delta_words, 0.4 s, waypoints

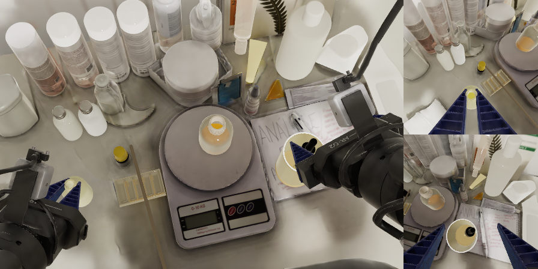R 173 721 248, -35 71 62, 87 0 48, 89. L -193 762 178, 24 65 73, 95 -1 -31, 16. Camera 885, 0 95 32, 100 0 0

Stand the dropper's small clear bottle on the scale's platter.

R right 0 open 1 L right 113 up 2 away 54 cw 12 close 16
